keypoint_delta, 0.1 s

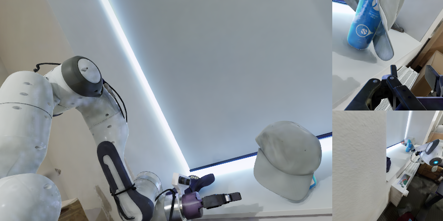R 82 302 654, 95 15 -27, -18 -44 -88, 47. Camera 397, 2 -3 100, 89 45 0

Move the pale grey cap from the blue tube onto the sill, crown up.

R504504482497495531518486544
